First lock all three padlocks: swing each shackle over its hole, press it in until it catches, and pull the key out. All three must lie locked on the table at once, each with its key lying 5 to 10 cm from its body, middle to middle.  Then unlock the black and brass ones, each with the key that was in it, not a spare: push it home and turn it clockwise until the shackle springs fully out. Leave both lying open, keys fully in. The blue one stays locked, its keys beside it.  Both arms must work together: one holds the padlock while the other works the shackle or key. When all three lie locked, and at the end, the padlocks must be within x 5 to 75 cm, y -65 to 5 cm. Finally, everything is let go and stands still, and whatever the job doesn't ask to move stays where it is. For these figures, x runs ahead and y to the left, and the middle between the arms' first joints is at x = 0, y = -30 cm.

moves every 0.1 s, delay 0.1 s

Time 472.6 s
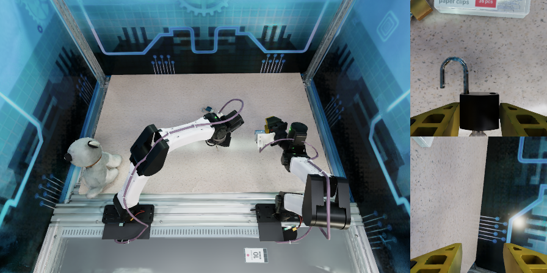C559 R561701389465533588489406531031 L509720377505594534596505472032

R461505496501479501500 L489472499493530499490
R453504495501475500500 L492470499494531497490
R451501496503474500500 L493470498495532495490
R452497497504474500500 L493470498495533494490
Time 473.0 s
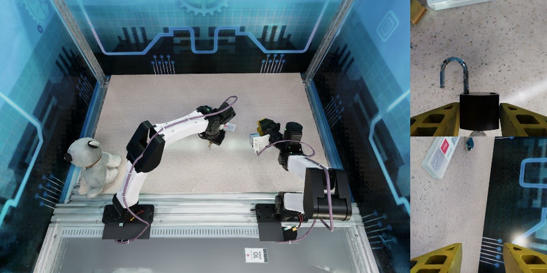C559 R549706387447535577485406532031 L504721378509597522586504449032

R452492499506474501500 L492471498496533492490
R452487501508474502500 L492473497496533491490
R452485501508474502500 L492474496497533490490
R452486500508473502500 L492476494498533489490
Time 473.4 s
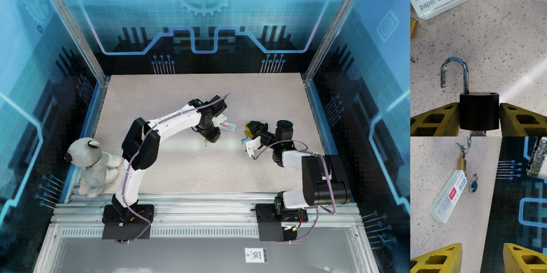C559 R535707385429533562480406527031 L501719380518598513570496429032

R452486499507473503500 L491478493499533488490
R453489498507473503500 L492477493499533487490
R453494496506474504500 L493476494501532485490
R453497495506474504500 L494475494502532483490
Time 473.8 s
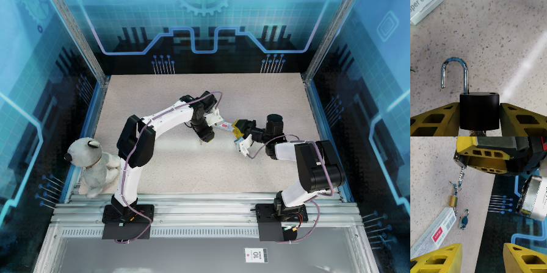C559 R521707384414528543477404518031 L496720381526596503549489414032

R452501495505474504500 L494476493503532482490
R453502495505474505500 L496474495505532480490
R467499497505481504500 L497474496507531479490
R482497497504488503500 L498473496508531478490
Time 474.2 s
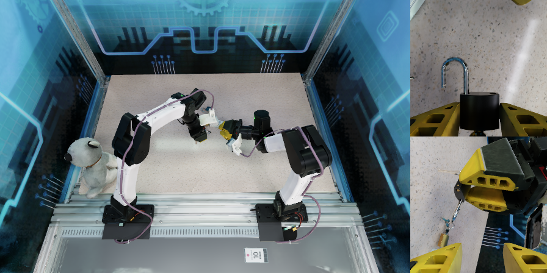C559 R508710382406524523478403511031 L491720380536593493525484405032

R492494499504493502500 L498472497510530477490
R494494501503495501500 L499472498511529475490
R495496502502496501500 L500472498513528474490
R495497502502497500500 L501471499514527473490
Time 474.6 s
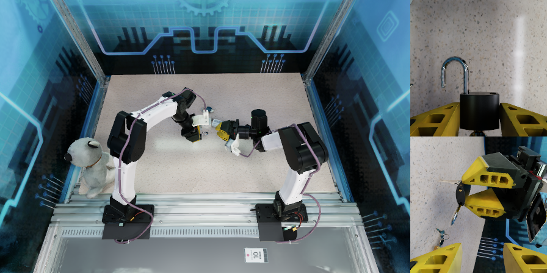C559 R507708382404522520479403507031 L487721380547587487500485401032

R489501502 L505470499513521478490
R484505502 L508470499511515482490
R481507503 L511470498508510486490
R487505505 L510471497506507488490
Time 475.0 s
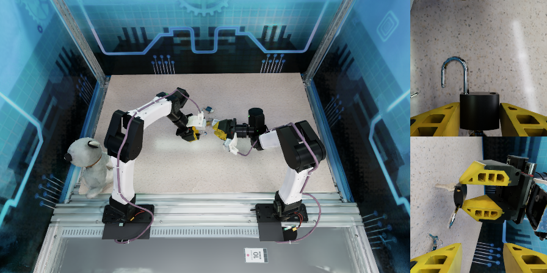C559 R502709381404522515479402505031 L486720380554583485486491401032

R491502508499504500500 L509472498505505489490
R493501510499505500500 L508472498505504489490
R492502510499505500500 L507475498504503491490
R492503510499505499500 L505484499502502494490
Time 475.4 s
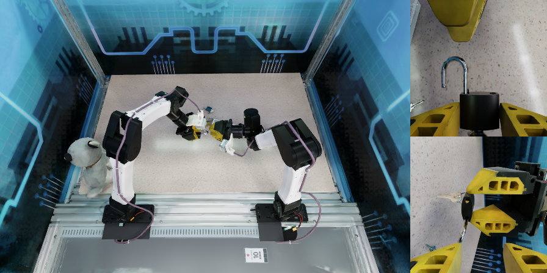C559 R499709381403521514479402505031 L488715380559580487482497402032

R492503510499505499500 L502495499500501497490
R492502510498505499500
R494502509498505499500 L499503501
R497502508498505499500 L499503500
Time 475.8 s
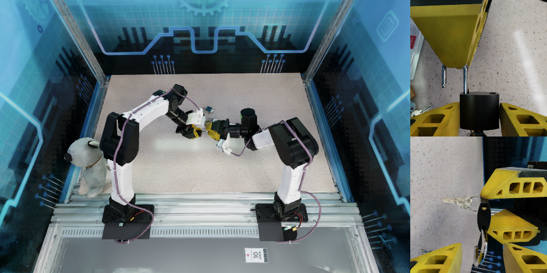C559 R496710382403522514479402504031 L488713380561578487481498402032

R500502508498505499500 L500503500
R501502508498504500500 L500503500
R501502508498504500500 L500503500
R500501506499504500500 L500503500
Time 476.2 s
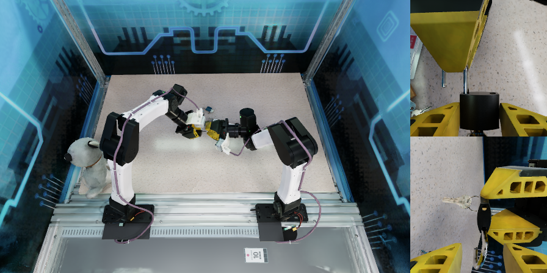C559 R496710383404522515479402506031 L488713380561578487481498402032

R501500504 L500503500
R501499503 L500503500
L500503500
L500503500
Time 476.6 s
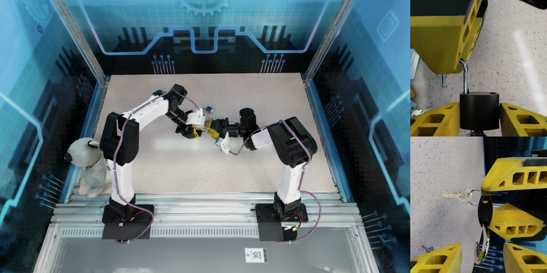C559 R496710384404522518479402507031 L488713380561578487481498402032

L500503500
L500503500
L500503500
L500503500
L500503500
L500503500
L500502500
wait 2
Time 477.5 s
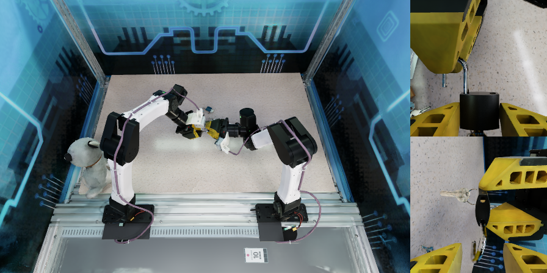C559 R496710384404522518479402507031 L488713380561578486481498402032

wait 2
R500500496500499499500
R499500494499500499500
R499500494
R500501494
R501500495
R501501496
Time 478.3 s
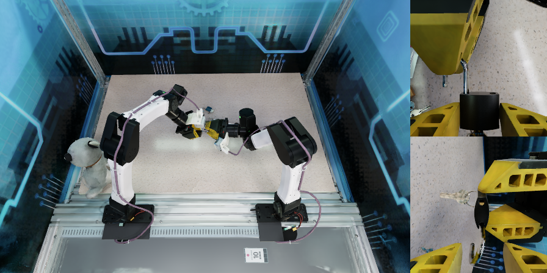C559 R496710384404522518479402507031 L488713380561578486481498402032

R501500496499500499468
R501500496499500499468
R500497496501499500489
R500497495
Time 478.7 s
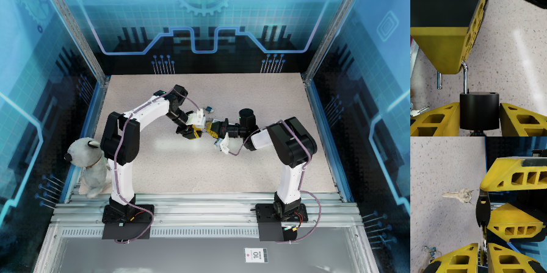C559 R496711384405523519478403508005 L488714380560578486481497402032

R500497496
R500497496
R500498496477504504496 L497497502
R500498496455509509496 L495496503
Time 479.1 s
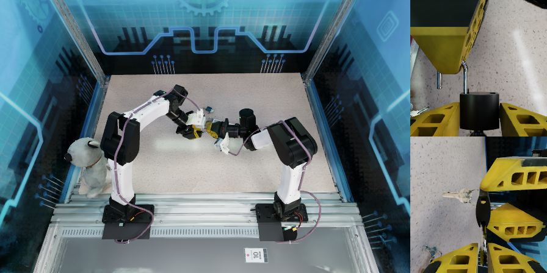C559 R496711384405524519478403511004 L489713380561578485480497402032

R499498497436514514496 L495495505
R499497498426516516496 L495494507
R498495499422517518496 L495493510
R498495499420518518496 L495494510
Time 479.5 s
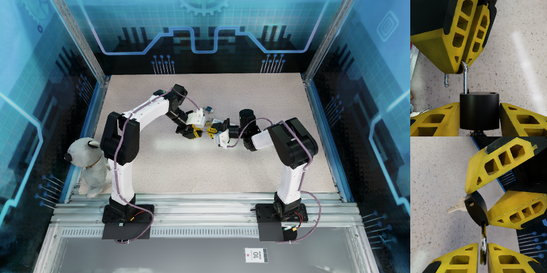C559 R497712384405524519495428569004 L489712380562577485480498402032

R498495499418518519496 L496497510
R498496500418518519496 L496499510
R498496500417519518496 L497501509
R498496500418519518496 L497503508
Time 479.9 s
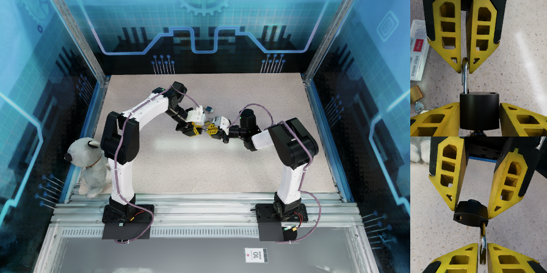C559 R497712384405524518519499598004 L489711383562577487480500402032

R498496500418519518496 L497505507
R498497501417519518496 L497506506
R499498501417519518496 L497507504
R499498502417519518496 L497508503
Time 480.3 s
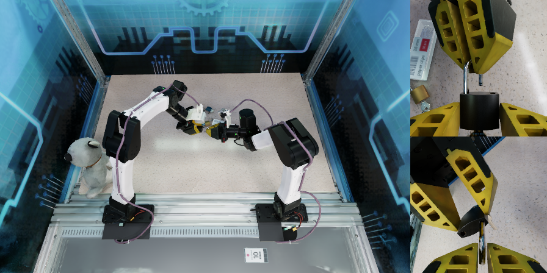C559 R497712383404523518530572563004 L489711385563577487481500402032

R494500504436515514496 L501506501
R490501506454511510496 L504502500
R486502508473507506496 L507500500
R483503510485505503496 L508498500
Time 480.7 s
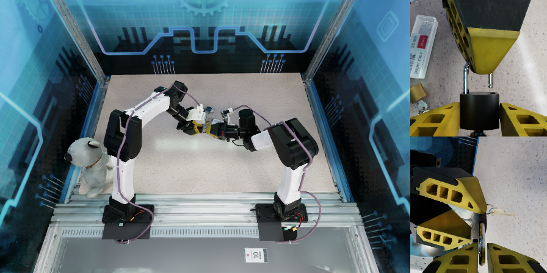C559 R496712382404523517525596512004 L489713385562577486481498402032

R482505511492503502496 L510498500
R485505511495503501496 L510499500
R487504510496503501496 L511498499
R488503509496502502496 L512497498
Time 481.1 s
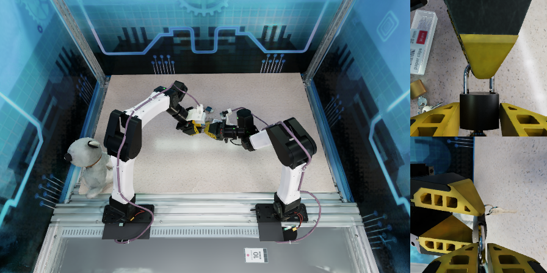C559 R494712382404524517524597503005 L488713385560579487482498402032

R488503509496502502496 L512496498
R488503509496502502496 L512496498
R489503509496502501496 L513496498
R489503509496502501496 L513496498
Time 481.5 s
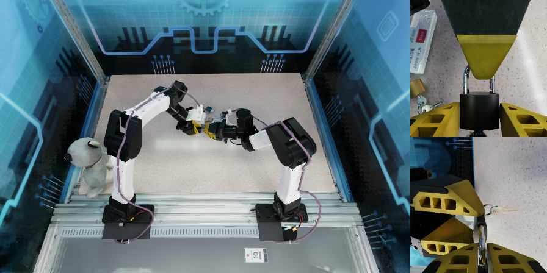C559 R494712382404523517523597496004 L488713385560579487482498402032

R489503509496502501496 L512496499
R489503509496502501496 L511496499
R489503509496502501496 L511496498
R489503508496502501496 L510496498
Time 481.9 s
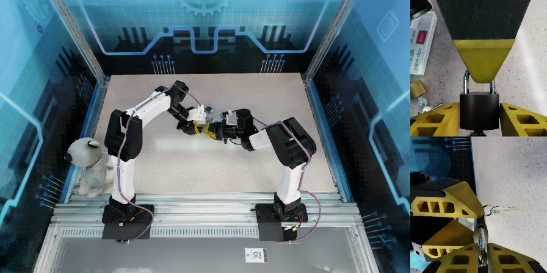C559 R494712382404523517522597491004 L489713385559579487482497402032

R490504508495502502496 L509496499
R490504508494503502496 L509496499
R490503509492503502496 L509496499
R490504509491503502496 L509497499501501497490
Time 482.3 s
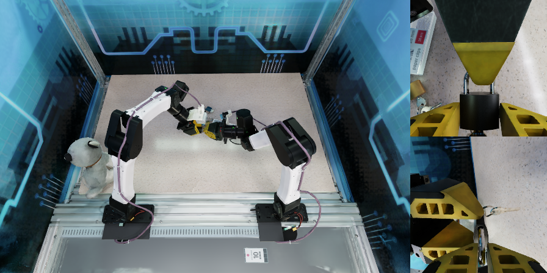C559 R494712382404523517522597489004 L489713385559580487482496402032

R490504509491504502496 L509497500501501497490
R488504510495503502496 L512496500502501497490
R485505511499502501496 L514495500502502496490
R485504511 L514495500502502496490
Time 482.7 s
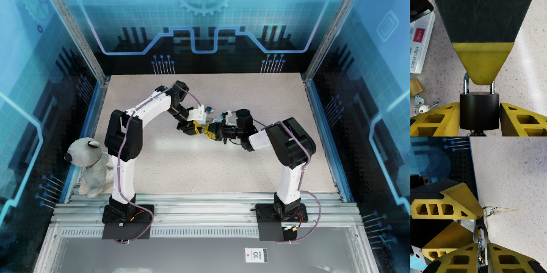C559 R493712382404523517521597487004 L489713384558580486483495402032

R483505512503501500496 L516494499502502496490
R480504511506500499496 L519493499502502495490
R481504511506500499496 L519493499502502495490
R482503510506500499496 L520492498502503494490
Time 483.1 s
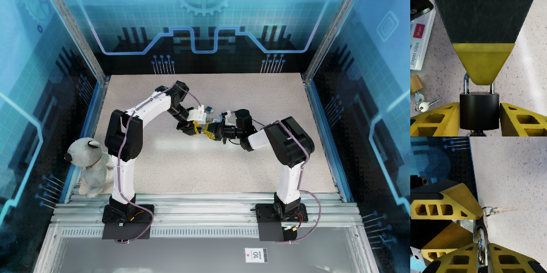C559 R493713383404523516521597488005 L488714385557581487484495401032

R483502509506501499496 L521491497502503493490
R483502509505501500496 L521491497501503493490
R483502509505501500496 L521491497501503493490
R483502509505501500496 L521491497501503493490
R483502509505500500496 L521491497501503493490
R483501509505500500496 L521491497501503493490
R484501509505500500496 L522490497501503493490
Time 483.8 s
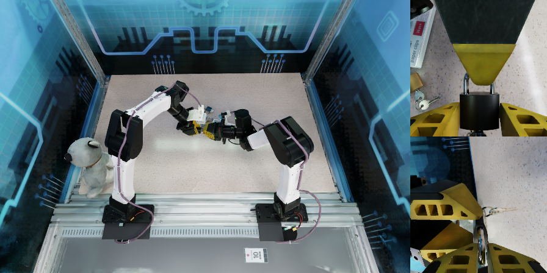C559 R492714383404523517522597488005 L487714385556582487484496401032

R484501509505500500496 L522490497501503492490
R484501509505500500496 L522490497501503492490
R490499506505500500496 L519491497501503492490
R495498505505500500496 L517491498501503492490
R499497503505501500496 L516492499501503492490
R502497503505501500496 L515492499501503492490
R504496502505501500496 L513492499501503492490
R506496501505501500496 L512493500501503492490
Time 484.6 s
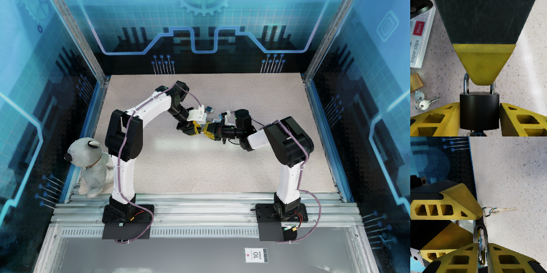C559 R493714382404524517522597488005 L488714385556582487484495401032

R507495501505501500496 L510493501501503492490
R509495501505500500496 L507494503502503493490
R509495502505500500496 L505494504502502493490
R507496502504500500496 L504495505502502494490
